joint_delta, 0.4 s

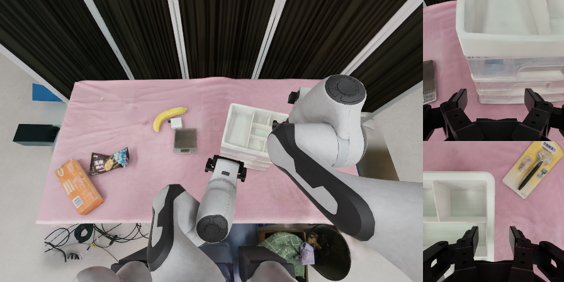R joints 14 -9 -18 -143 -9 142 -29, 489 -291 229, 14 -6 -99, -23 -97 2, 40. L joints 68 -28 -119 -154 -15 202 -76, 418 -92 149, 66 -18 -73, -26 -97 0, 74. Camera 229 -31 839, 36 0 -93, 0 -100 0

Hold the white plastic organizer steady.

R501499499491516510491460 L500490499505499506496501
